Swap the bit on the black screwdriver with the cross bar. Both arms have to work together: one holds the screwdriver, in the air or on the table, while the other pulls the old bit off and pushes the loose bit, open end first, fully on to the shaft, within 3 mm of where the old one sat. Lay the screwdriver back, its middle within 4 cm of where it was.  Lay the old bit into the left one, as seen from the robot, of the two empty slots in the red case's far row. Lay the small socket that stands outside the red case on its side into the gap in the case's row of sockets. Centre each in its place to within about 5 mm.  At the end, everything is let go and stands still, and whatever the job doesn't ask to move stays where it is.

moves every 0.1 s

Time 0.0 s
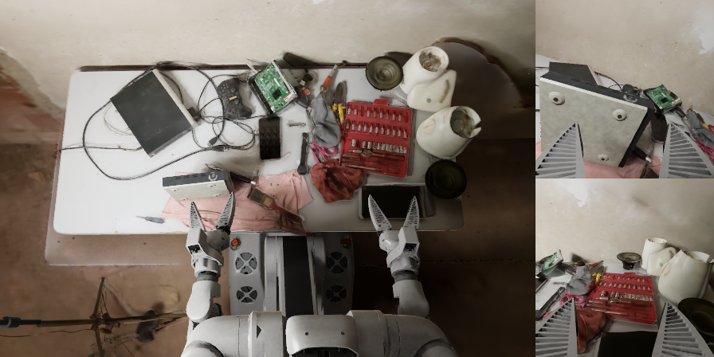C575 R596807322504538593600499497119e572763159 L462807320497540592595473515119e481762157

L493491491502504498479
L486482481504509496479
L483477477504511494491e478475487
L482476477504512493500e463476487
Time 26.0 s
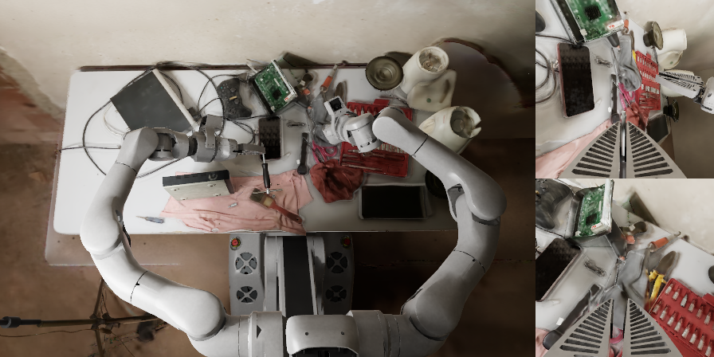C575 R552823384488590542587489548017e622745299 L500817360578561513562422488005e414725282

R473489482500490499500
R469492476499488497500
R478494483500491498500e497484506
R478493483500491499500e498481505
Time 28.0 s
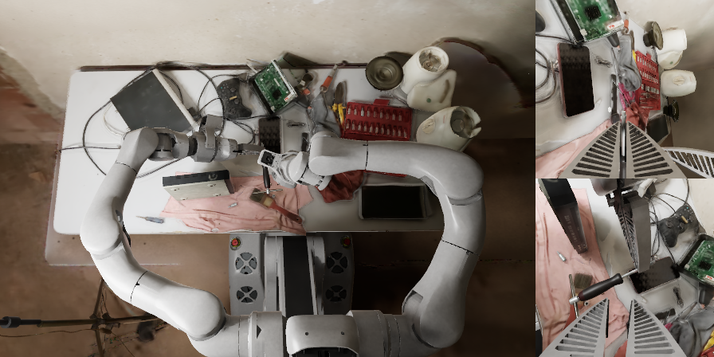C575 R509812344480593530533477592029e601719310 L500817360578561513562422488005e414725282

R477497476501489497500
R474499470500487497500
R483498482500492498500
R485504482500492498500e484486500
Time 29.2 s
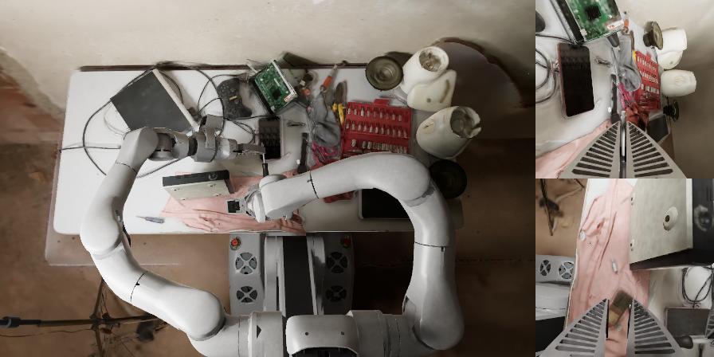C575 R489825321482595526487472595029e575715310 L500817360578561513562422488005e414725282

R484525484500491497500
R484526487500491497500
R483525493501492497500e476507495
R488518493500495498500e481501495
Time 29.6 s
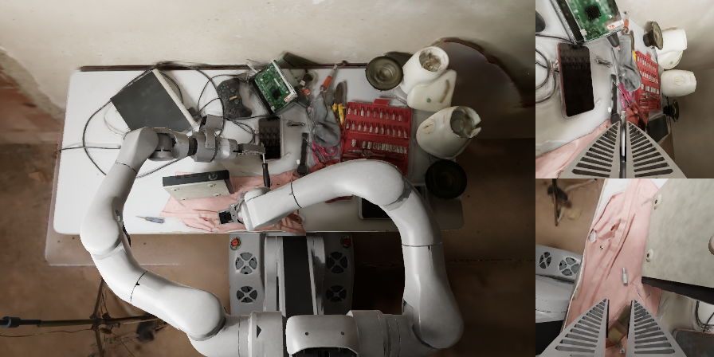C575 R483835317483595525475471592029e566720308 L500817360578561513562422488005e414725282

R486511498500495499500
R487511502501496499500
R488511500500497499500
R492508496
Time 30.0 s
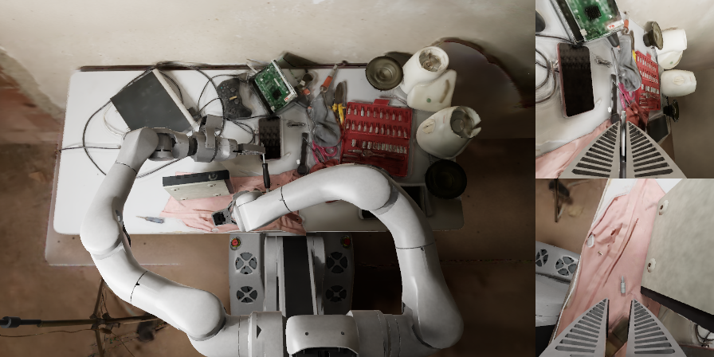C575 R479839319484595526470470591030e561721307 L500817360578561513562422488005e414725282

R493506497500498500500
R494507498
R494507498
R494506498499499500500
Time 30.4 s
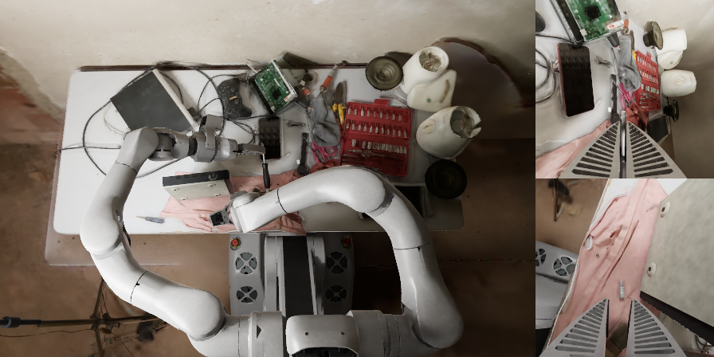C575 R477841319483595526468470590030e559722306 L500817360578561513562422488005e414725282

R494506498499498500500
R495506498
R495505498500499500500
R496504497e497510499
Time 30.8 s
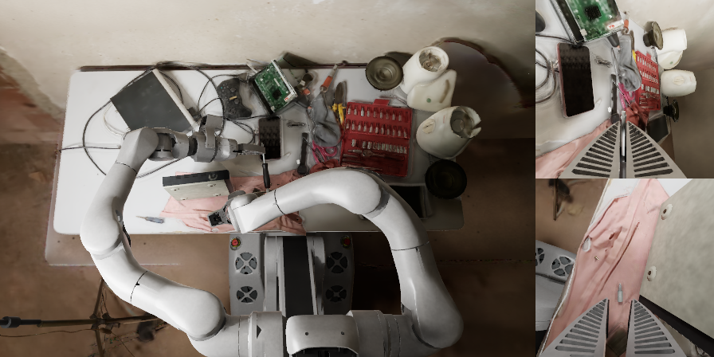C575 R475842320483595527467469589030e558723305 L500817360578561513562422488005e414725282

R497503496e499509500
R499502496
R499500498
R499500498
R498500498
R499500498
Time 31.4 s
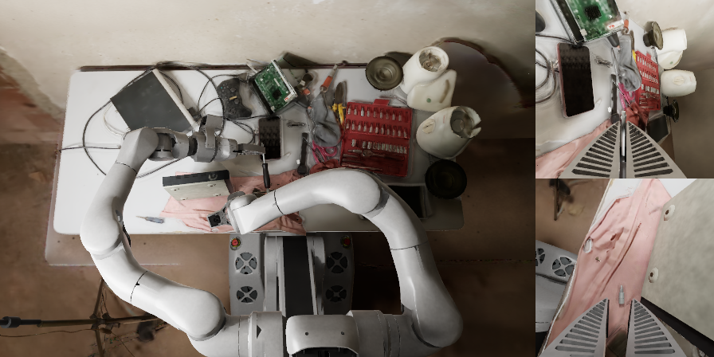C575 R475843319483595526467470589030e558725305 L500817360578561513562422488005e414725282

hold
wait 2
R497508502499498498500
R496515505499498497500
R496514504
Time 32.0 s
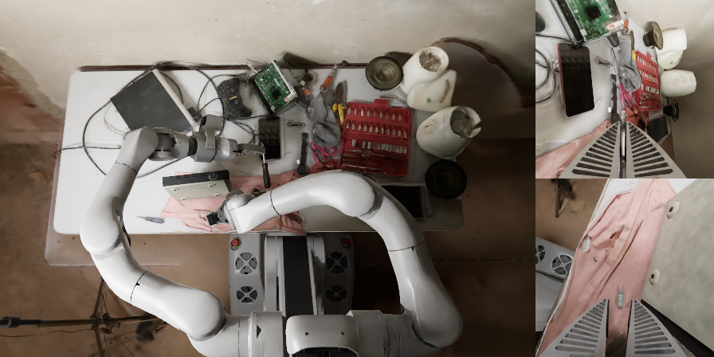C575 R474846321485596525464471589030e555727304 L500817360578561513562422488005e414725282

R496511501500499499500
R497511502
R497510502500499499500e498516498
R499506501e500515499
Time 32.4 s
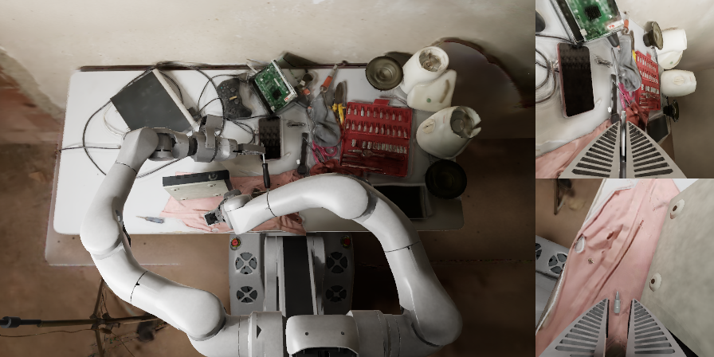C575 R473849322486596526463471588030e554730303 L500817360578561513562422488005e414725282

R501507498498500499491
R500506500499500500491
R499506502500500500495
R500507501
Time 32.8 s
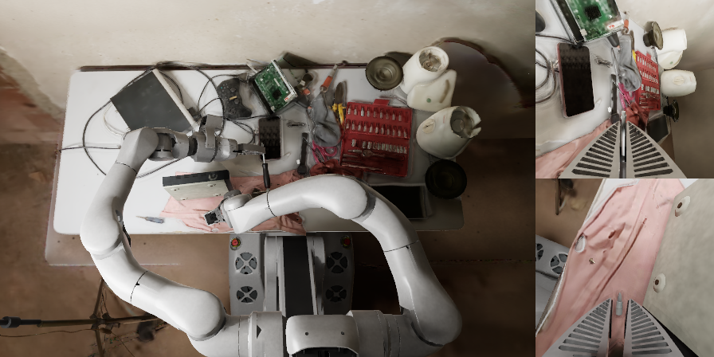C575 R473851322486596524463472589020e554733303 L500817360578561513562422488005e414725282

R499506501e501511499
R499505500e502511500
R501505499
R501502500
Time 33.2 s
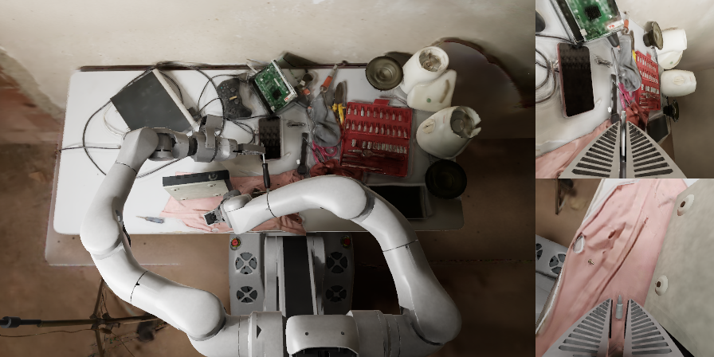C575 R472853322486596524462472588020e554735303 L500817360578561513562422488005e414725282

hold
hold
hold
R501501501500500500480
R501501501500500500480
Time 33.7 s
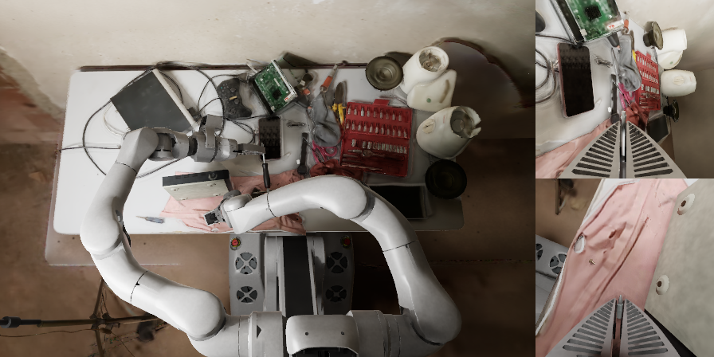C575 R472853322486596524463472589008e554735303 L500817360578561513562422488005e414725282

R500501501500500500493
R500501500500500500493
R500501500500500500493
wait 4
R502488496
R504477492499502501493
R509469491496506502493
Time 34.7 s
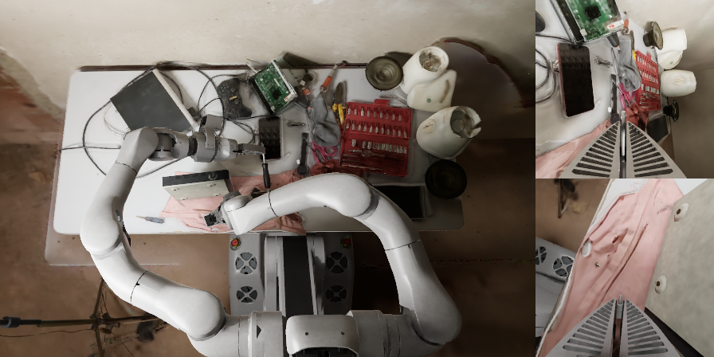C575 R473848319485596523465473590008e556733304 L500817360578561513562422488005e414725282

R515468492494509502493
R520464494492511503493
R524461495490513504493
R525461502489515505493e538472512
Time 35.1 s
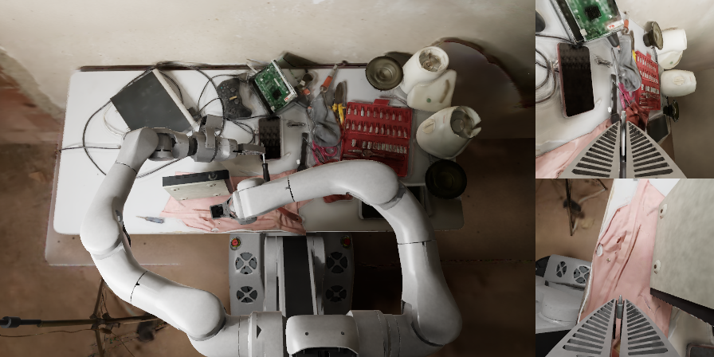C575 R480834314483598512481485597008e567728308 L500817360578561513562422488005e414725282

R524463508490515505493e539468509
R519463517492515506493
R517464519491516507493
R517467520490516507493
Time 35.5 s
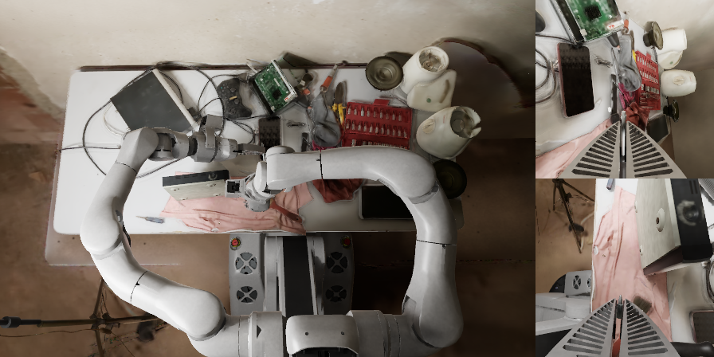C575 R488820319477597502503499600008e581720311 L500817360578561513562422488005e414725282

R517469521491516507493e535478499
R518471523491517507493e533478497
R516470528492517507493
R518475528492516507493
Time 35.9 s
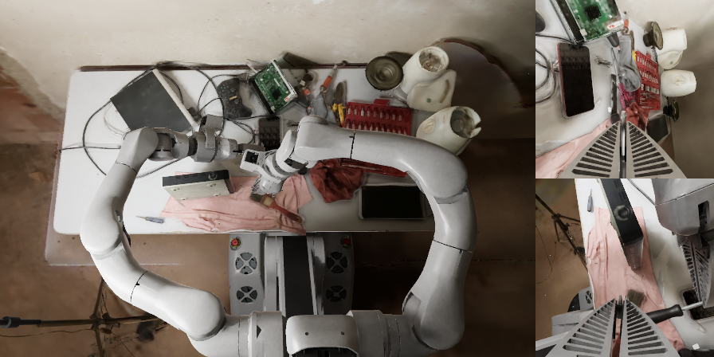C575 R494810328467594496525513596008e594715310 L500817360578561513562422488005e414725282

R520479526492516507493
R521483526491517507493
R521486526491517507493e526498493
R521490526491516507493e524499493
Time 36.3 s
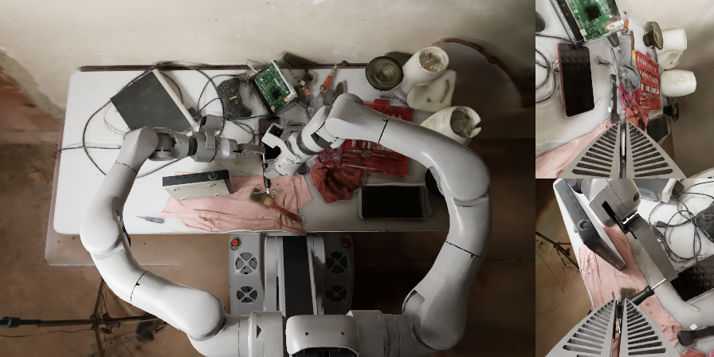C575 R502805338457590493544528585008e605715308 L500817360578561513562422488005e414725282

R516486530492516508493
R514489531492517509493
R513494530492517509493
R509498530492516509493
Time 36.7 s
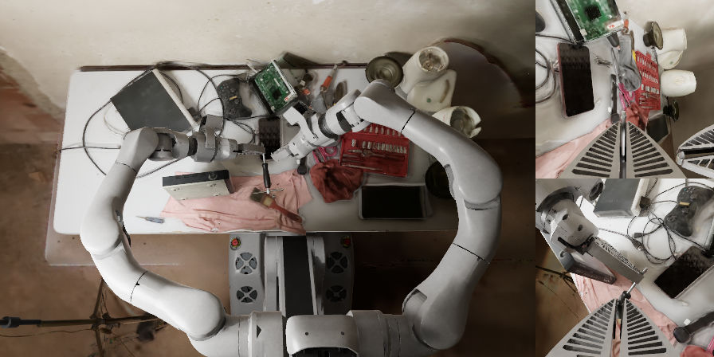C575 R508801351445584495558542569008e612718306 L500817360578561513562422488005e414725282

R504499531492516509493
R500502531492516509493
R498504531493516509493
R493509529492515509493
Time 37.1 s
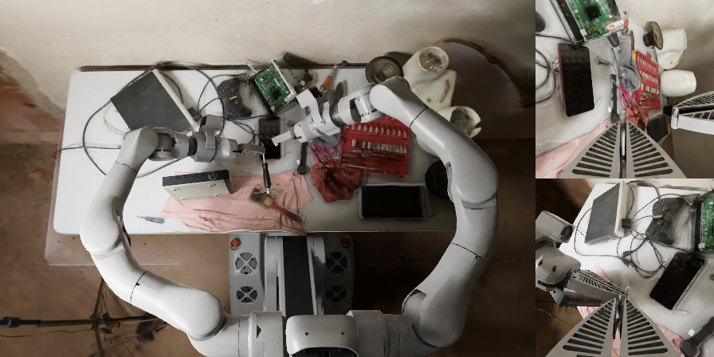C575 R507802364435576500565557550008e613725306 L500817360578561513562422488005e414725282

R490512528492515510493
R485516521492513509493
R486518514493510507493
R486515510495508505493
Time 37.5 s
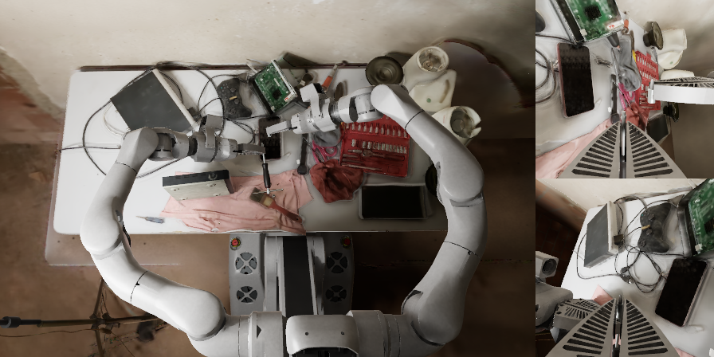C575 R502808373427568505566568533008e611733306 L500817360578561513562422488005e414725282

R489511507496506504493
R491508501497504503493
R492507497498502503493
R493506496498502502493
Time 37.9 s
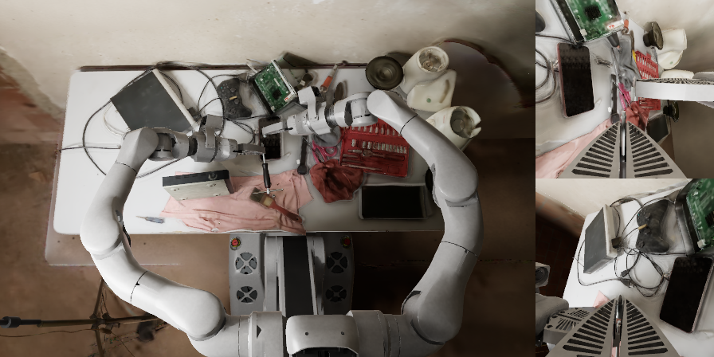C575 R499812374425566506565571527008e610737306 L500817360578561513562422488005e414725282

R495504497
R495502497499501502493
R495502497e502509498
R495502497499501502493
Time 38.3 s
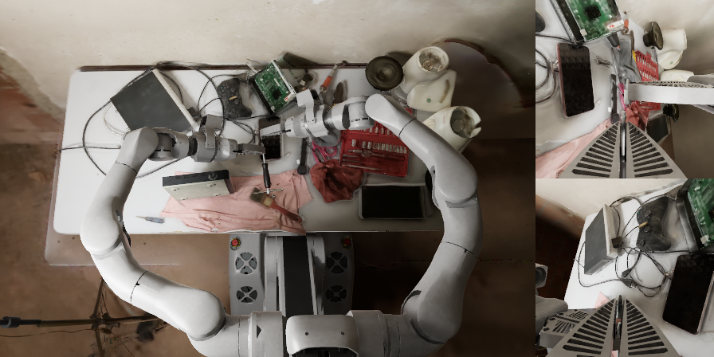C575 R497814373424565507564573525008e611740305 L500817360578561513562422488005e414725282

R497504497499501501493
R498503499
R497499500
R498497500
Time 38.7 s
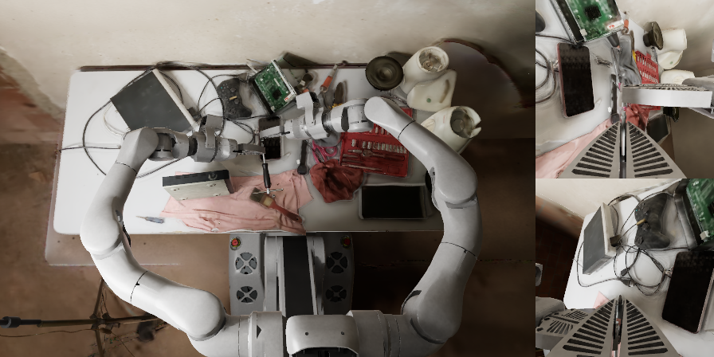C575 R497815372424565507564573524008e611741305 L500817360578561513562422488005e414725282

R498497500
R498497500
R498497500
R498497500
R499498500
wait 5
R499500497
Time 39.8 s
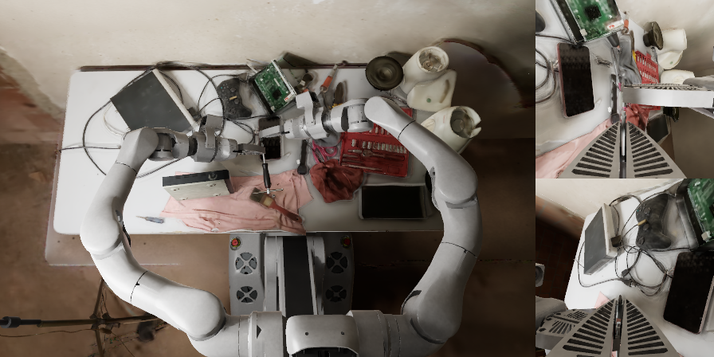C575 R496815372424564507564573524008e612741305 L500817360578561513562422488005e414725282

R499500495
R501501495
R501501496
R501501496
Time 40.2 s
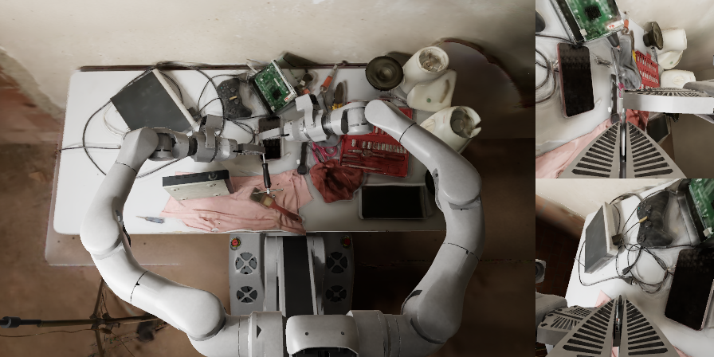C575 R496815370424564507564573524008e613741304 L500817360578561513562422488005e414725282

R501501495
R501502494
R501502494
R500501495
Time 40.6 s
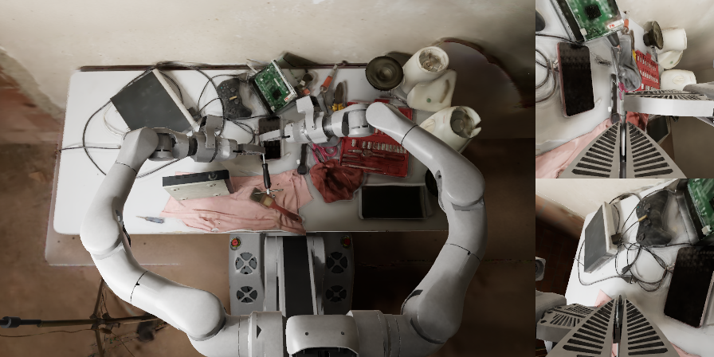C575 R497815369424564508564573524008e615741303 L500817360578561513562422488005e414725282

R499501496
R499500497
R499500498
R499500498
R499500497
R499500498
R499500498
R499500498
R499500498
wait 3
R499500498499500500519
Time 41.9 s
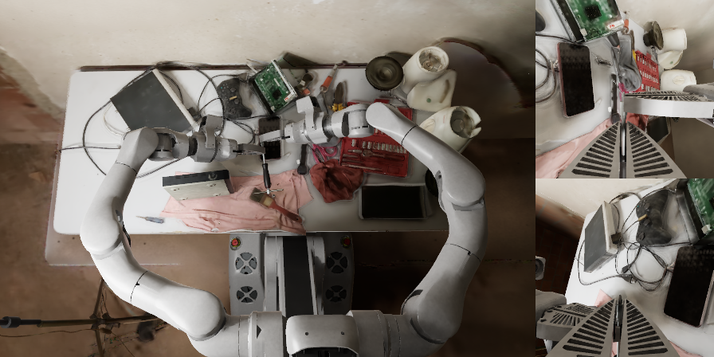C575 R497815369424564508564573524010e615741303 L500817360578561513562422488005e414725282

R499500498499500500519
R500501499500500500515
R503502503
R503502504
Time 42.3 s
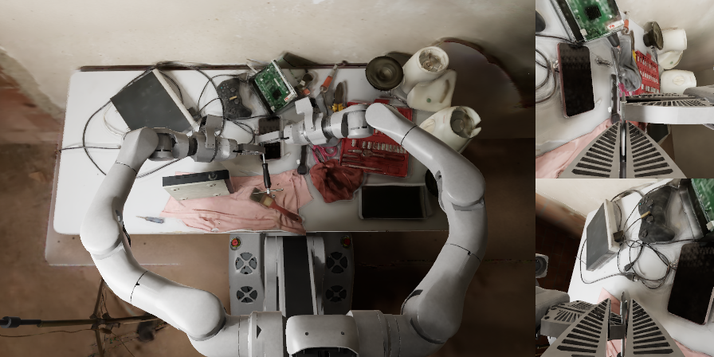C575 R496815368423564507563574524025e615741303 L500817360578561513562422488005e414725282

R503502503
R502502502
R511494501500500500508
R519487499500500500508
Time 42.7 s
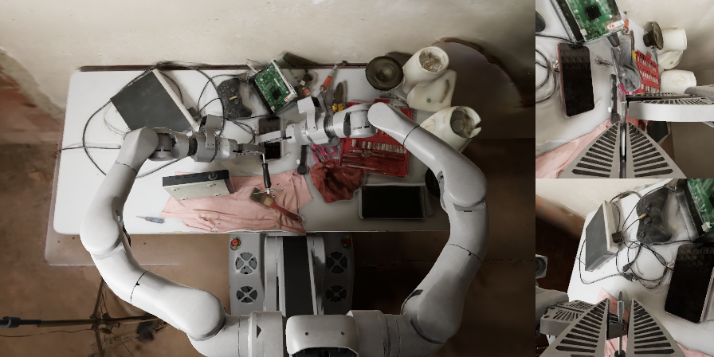C575 R499814368423564507564574523030e617741303 L500817360578561513562422488005e414725282

R518490494505495501500 L496500501499499503496
R514497489510489502500 L492499503497496507496
R508501486510487503500 L489500503496495509496
R504505486510487503500 L487501503497495510496
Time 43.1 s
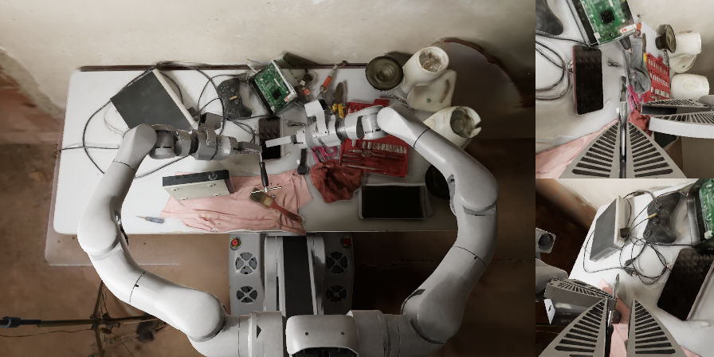C575 R504814364421562503557570542031e621740300 L497818361571569515570429496005e413723281

R503507486510487503500 L487503502497494510496
R502506487510487503500 L486504503497493510496
R502507487510487503500 L485506503496493511496
R503508486510487503500e504511494 L485506503495493512496
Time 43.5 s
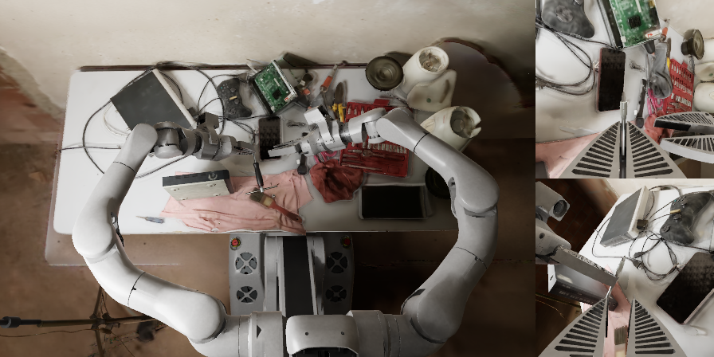C575 R506817358419559497544564563031e623742299 L491821361558580516580441507005e412719280

R503508486510487503500e504512494 L487507503495493512496
R503508486510488503500 L490507503494493512496
R503508487510488503500 L492511501492493513496
R503509486510487503500 L492514501491492513496
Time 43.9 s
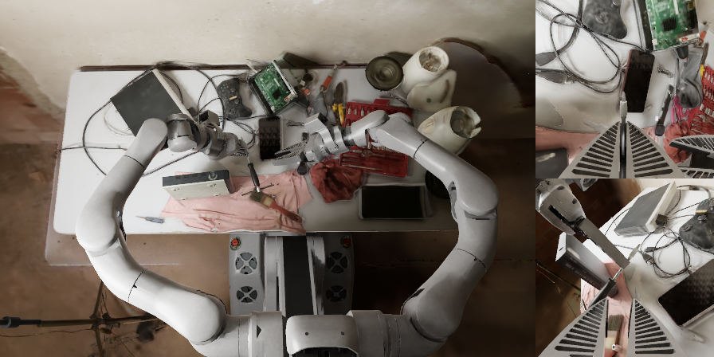C575 R508821352418557490528554579031e624746297 L486826362541591512588458523005e415717283

R502508488509488503500 L486518500493491510496
R502507490508489503500 L477521501494491507496
R501506492507491503500 L478520499495492505496
R502507490508491503500 L479520499497489503496
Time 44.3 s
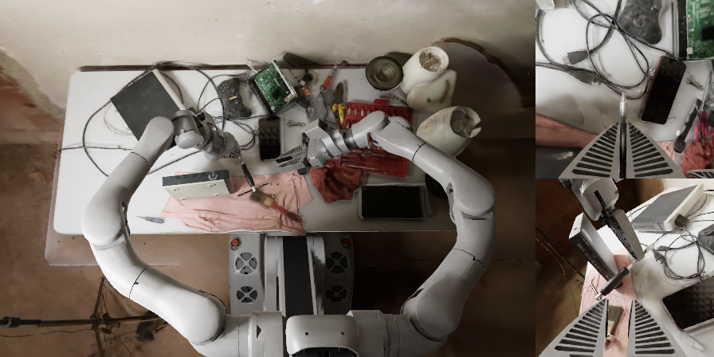C575 R509824348418555485513545589031e624748296 L478833362530595510587468537005e417718285

R503509487510488503500 L479521499498486501496
R503510486510487503500 L478521498498485500496
R502510487510487503500 L481519497497485500496
R502511487510487503500 L484518496496485500496
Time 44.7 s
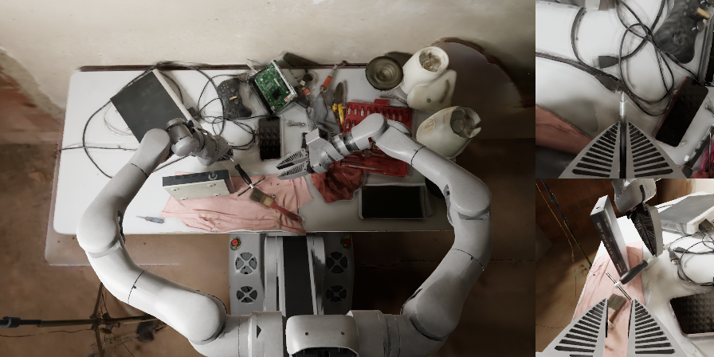C575 R511828343419555478495531595031e623751295 L470840363528595514578469555005e414720282

R502512487510487503500 L485518495496485500496
R503514486511486503500e494515497 L488521494496488500496
R503514485511486503500e493516497 L490523494496491500496
R500508491505493503500 L495515495498495500496
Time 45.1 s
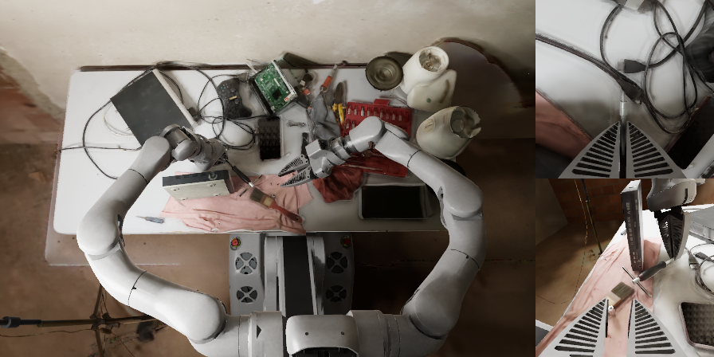C575 R513834338422556471476516596031e621756295 L465847362526596514568472567005e413723281

R500507492504494502500 L499510496
R501509492507491502500 L500509497
R500509492507491502500 L498510497
R499504495503496502500 L498507498
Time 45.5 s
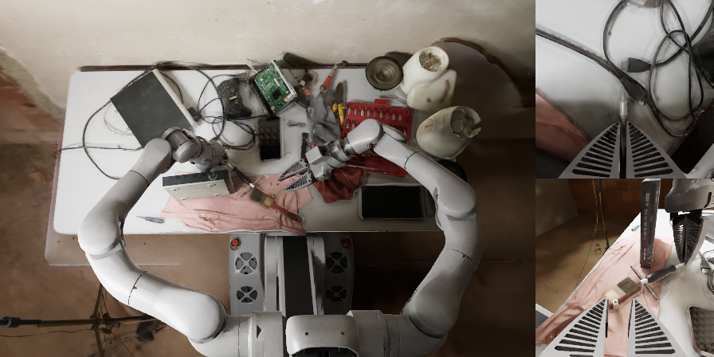C575 R514837335424557468466508594031e619759295 L466850361526596514567472568005e413724281

R500503495502497501500 L498506498
R501504495503496501500 L498505498
R500505496504495501500 L499505498
R500505496503496501500e496498503 L499504498
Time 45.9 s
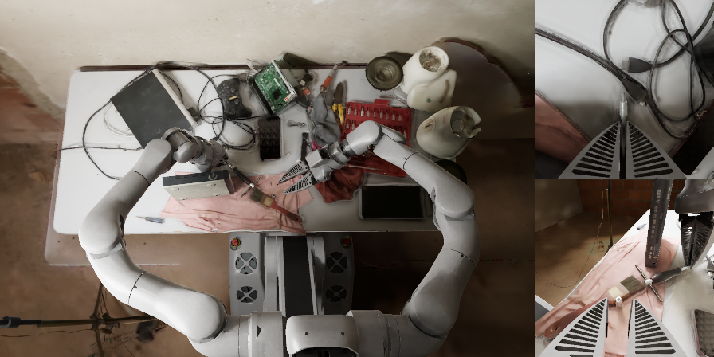C575 R515840333425557466461504592031e618760295 L466850362526596514567472568005e414724282

R500503496502496501500e497497503 L498504498
R498498500503497502500 L498504498
R498499499503497502500 L498505498
R500501499502498501500 L499503499
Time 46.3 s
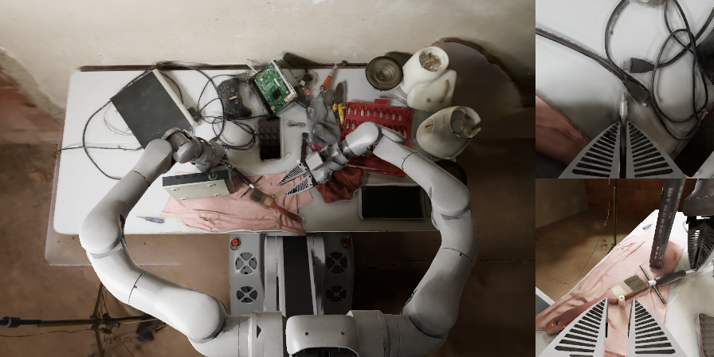C575 R515841332426557465457500590031e617760295 L465851361526596514568472568005e414724282

R500501499 L500502499
R499501499 L500502499
L499502499499501500518
L499501499499501500518
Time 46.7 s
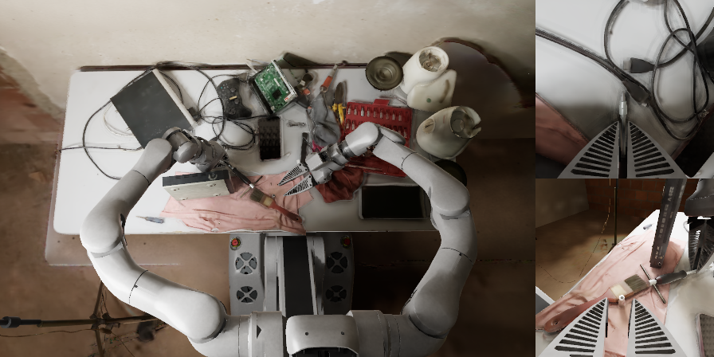C575 R515841332426557465457500590031e617760295 L465852361526596513568472568014e414724282

L500500499500500500514
L501500499
hold
hold
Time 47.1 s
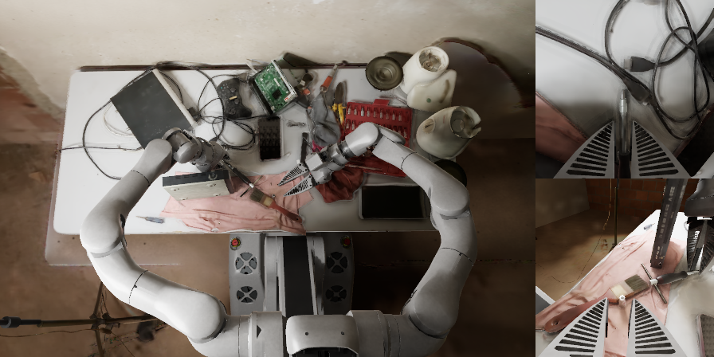C575 R515841332426557465457500590031e617760295 L466852361526596513568472568021e414724282

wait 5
R497503499 L498495499500500500507
R493507497 L497489498500500500507
R490510497 L495479498500501501505
R490510497 L494472499501502500500
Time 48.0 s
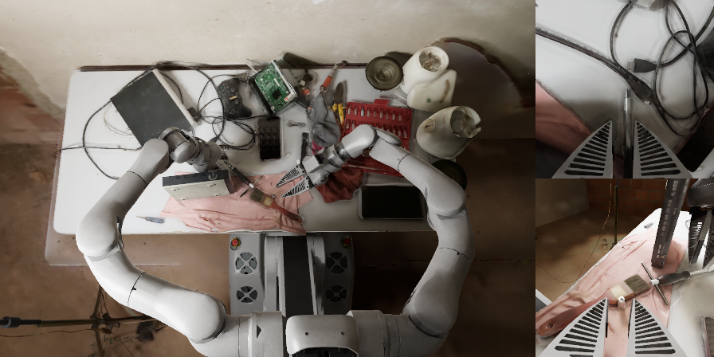C575 R512844331426557465457500590031e615762295 L463847360525596513569473567028e413723280

R492509497 L494475502503509501500
R493508497 L493480503504516504500
R494507498 L492483505504518505500
R495506498 L494483506504518504500
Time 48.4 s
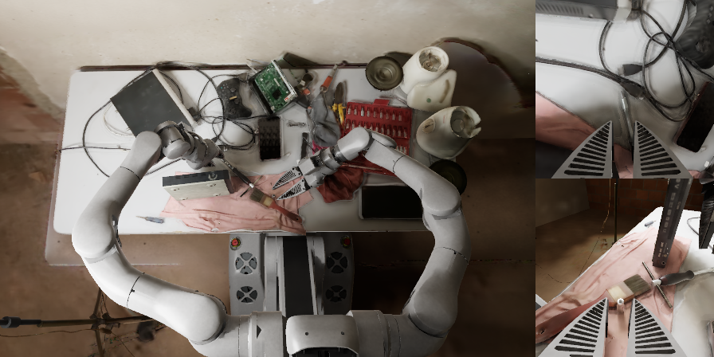C575 R509847330426557465457500590031e613763295 L460841360523597512583475549028e412719280

R495505498 L494484506505518504500
R496505498e498497503 L494483506505518505500
R497505498500500499496e498496503 L494480508506515503500
R495498503 L496479511507512500500
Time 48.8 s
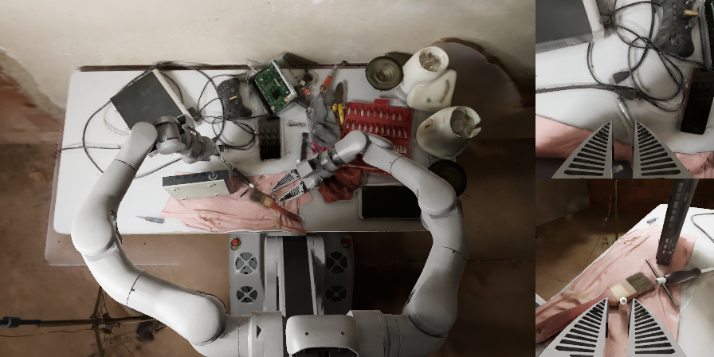C575 R508849328427558464456500590029e612763296 L458834362520597514594476526028e413717280

R496498503 L495483510506508500500
R498499502501501501495 L496486508505504500500
R498499503501501501495 L498488508504502499500e498492495
L499490507503501498500e499492497
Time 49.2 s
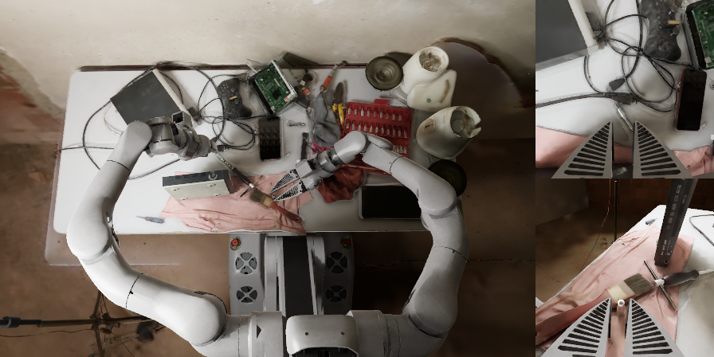C575 R507849329426557465457499590023e612763296 L456831364522596518595474519028e412715278

R499500501 L499488509504501499500
L498490507503501499500
L499492505503501499500
R499500500 L498492506
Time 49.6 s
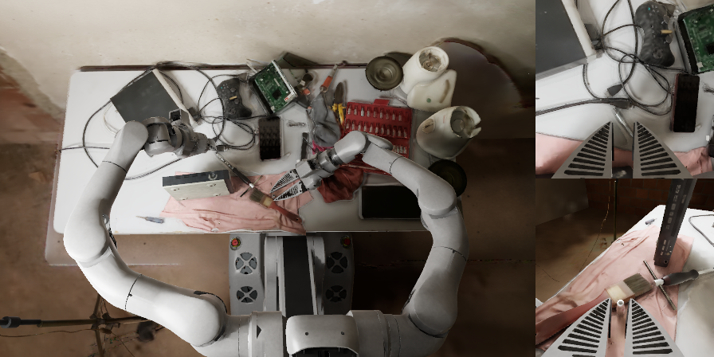C575 R507849329426557465457499590023e612763296 L455828366524595521595473517028e411714277

R499501500 L499492506503500499500
L500493506
Re498496503 L500495503
Re498496503 L501496503
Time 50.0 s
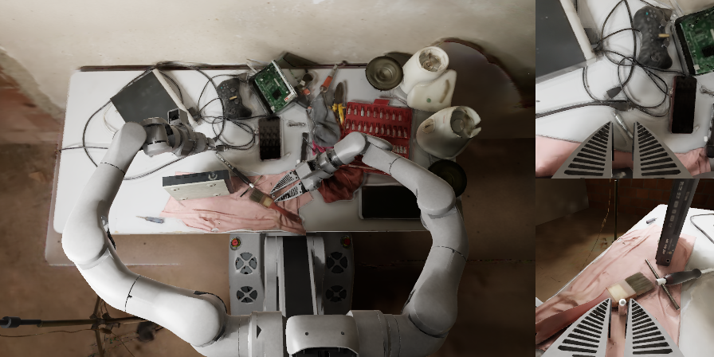C575 R507850328426558465456499590023e612763296 L455827367524594523595472516028e411713276

R499497502500500500478 L501496503
R499498502500500500478 L501496503
R500500500499500500492 L500496503
R500500500499500500492 L500498502
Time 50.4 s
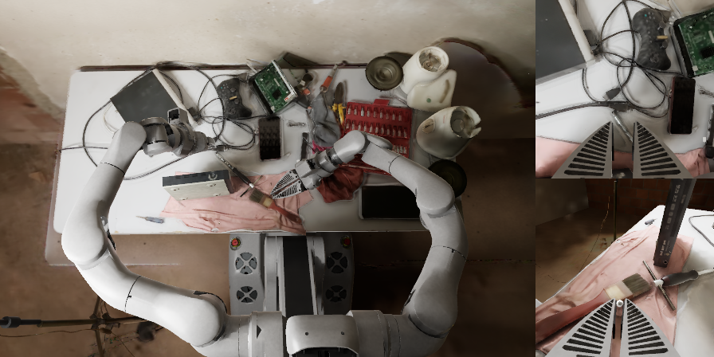C575 R507849329426557465457499590009e612763296 L455826367524594523595472516028e411713276

R500501499500500499492
hold
hold
R502501500
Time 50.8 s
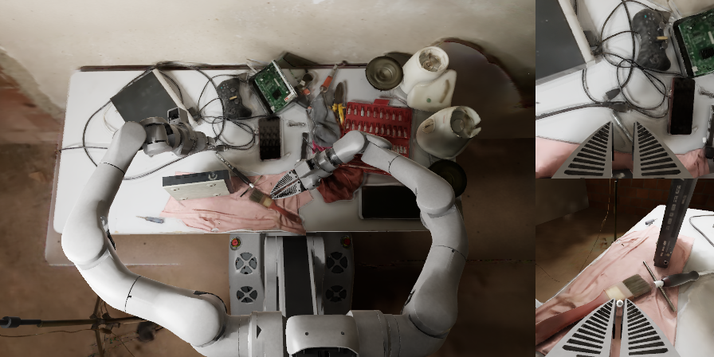C575 R507849329426558465456499590009e612762297 L455826367524594523595472516028e410713276

hold
hold
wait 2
R503484502501499500492
R506468504503498499492
